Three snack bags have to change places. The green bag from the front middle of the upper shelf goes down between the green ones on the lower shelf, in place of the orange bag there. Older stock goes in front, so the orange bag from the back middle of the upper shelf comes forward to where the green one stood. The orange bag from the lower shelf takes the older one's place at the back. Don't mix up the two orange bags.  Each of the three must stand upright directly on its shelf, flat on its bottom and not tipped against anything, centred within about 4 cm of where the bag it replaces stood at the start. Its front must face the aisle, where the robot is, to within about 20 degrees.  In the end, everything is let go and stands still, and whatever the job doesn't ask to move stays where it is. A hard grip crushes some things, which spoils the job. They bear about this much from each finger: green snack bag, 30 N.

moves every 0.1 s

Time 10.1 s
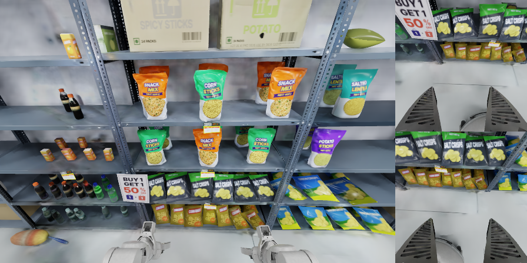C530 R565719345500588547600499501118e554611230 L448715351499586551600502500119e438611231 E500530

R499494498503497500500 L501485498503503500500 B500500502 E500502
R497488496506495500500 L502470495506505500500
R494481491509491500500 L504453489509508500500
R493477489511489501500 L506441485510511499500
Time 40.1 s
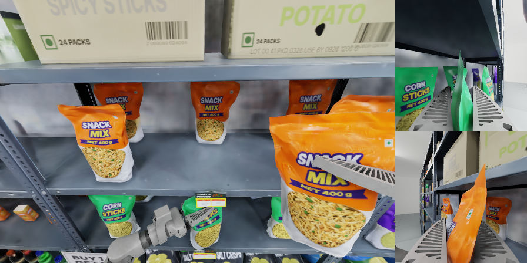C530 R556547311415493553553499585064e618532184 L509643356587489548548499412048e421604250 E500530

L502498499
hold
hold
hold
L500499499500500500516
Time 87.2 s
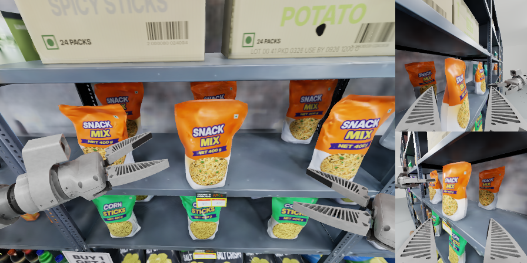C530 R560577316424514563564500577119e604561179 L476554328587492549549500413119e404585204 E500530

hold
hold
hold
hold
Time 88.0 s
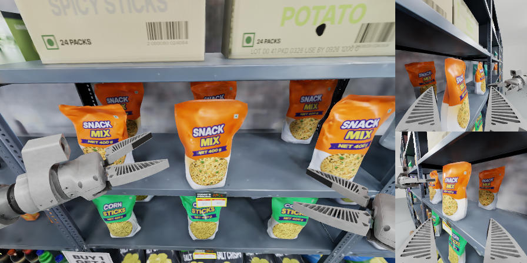C530 R560577316424514563564500577119e604561179 L476554328587492549549500413119e404585204 E500530

done
